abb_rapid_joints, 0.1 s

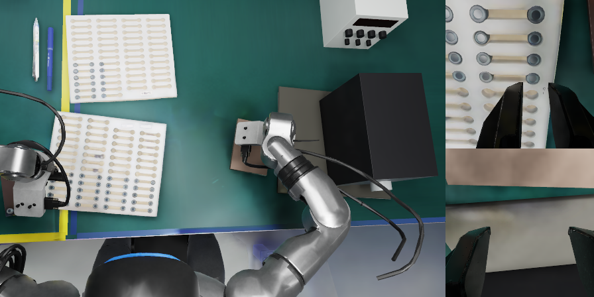R joints -68 -63 70 7 -9 45 78, 279 -279 61, -6 -29 -96, 98 -18 -1, 51. L joints -54 71 -43 12 35 -79 -65, 232 216 46, -1 -1 -100, 11 99 -1, 16. Camera 143 -6 846, 17 -18 -97, -4 -98 17
T_ROB_R: MoveAbsJ [-68.2,-63.0,69.8,7.4,-9.4,45.2,77.7], vmax, fine, tool0;
T_ROB_R: g_MoveTo 50.8;
T_ROB_L: MoveAbsJ [-53.8,70.7,-42.8,12.0,34.7,-79.0,-65.3], vmax, fine, tool0;
T_ROB_L: g_MoveTo 16.4;

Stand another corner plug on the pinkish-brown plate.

T_ROB_R: g_MoveTo 50.7;
T_ROB_L: MoveAbsJ [-55.7,69.5,-44.7,13.7,35.4,-79.5,-64.6], vmax, fine, tool0;
T_ROB_L: g_MoveTo 16.6;
